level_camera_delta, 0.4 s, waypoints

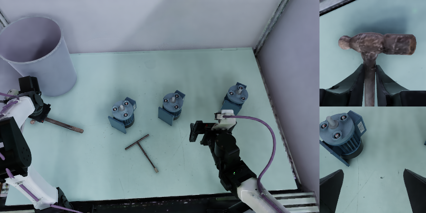R 180 778 344, -14 29 95, 98 17 10, 90. L -482 892 423, -46 86 22, 33 -7 94, 16. Camera 926, 2 88 47, 100 -2 0

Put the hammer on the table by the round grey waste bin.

R500500500 L489481515509497504484
